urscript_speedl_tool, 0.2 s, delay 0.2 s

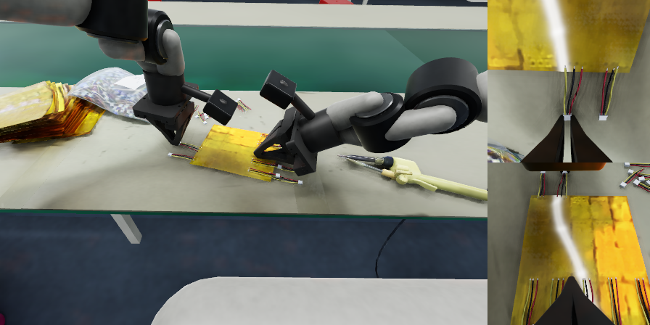R 33 288 304, -76 62 21, 27 0 96, 0. L -123 288 340, -7 100 2, -25 0 -97, 5. Base. Camera 302, 1 72 70, 100 -1 0

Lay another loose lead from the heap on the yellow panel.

speedl(in_tool([0.000, 0.000, 0.000, 0.00, 0.00, 0.00]), a=5) # right
rq_move(255) # right
speedl(in_tool([0.000, 0.000, 0.000, 0.00, 0.00, 0.00]), a=5) # left
rq_move(198) # left
set_base([0.000, 0.000, 0.00])
